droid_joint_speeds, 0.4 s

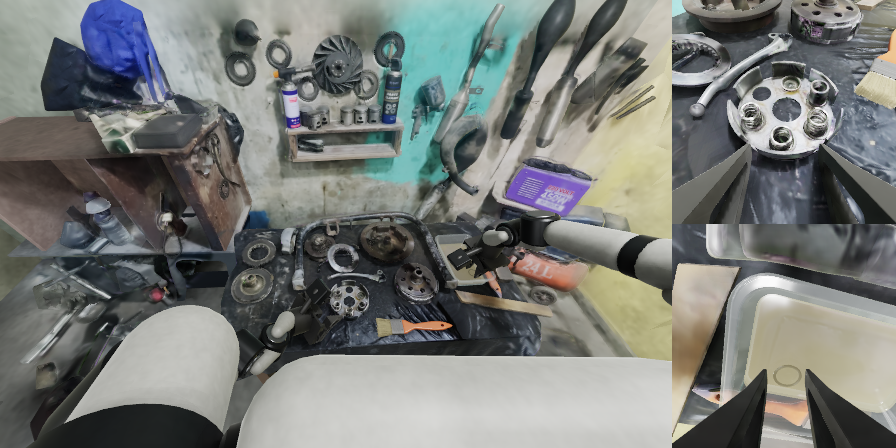R joints -36 52 -51 -77 -30 -6 -60, 493 -328 24, 0 0 -100, 94 34 0, 31. L joints 31 54 -14 -128 9 9 -24, 374 76 17, 50 -70 -51, -81 -58 0, 56. Torso joints 663. Base. Camera 64 63 634, 71 1 -70, 1 -100 0

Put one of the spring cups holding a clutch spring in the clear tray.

[-0.02, 0.06, -0.02, -0.12, 0.04, 0.01, -0.03, 0.67, 0.00, 0.00, 0.00, 0.00, 0.00, 0.00, 0.00, 0.38, 0.000, 0.000, 0.000, 0.000]
